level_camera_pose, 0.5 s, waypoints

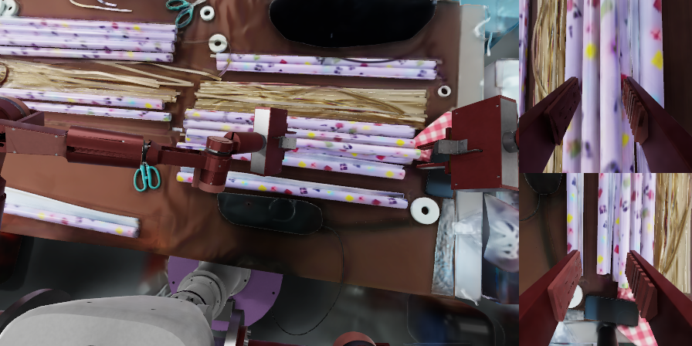R 345 597 121, -35 94 4, 11 0 99, 37. L 51 724 199, 51 82 24, -11 34 -93, 37. Base. Camera 820, -5 99 14, 100 5 0
R586649280465594504511500599037 L513681300551582524489534407037 B500500500

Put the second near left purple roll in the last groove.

L479675333543587525495530405037
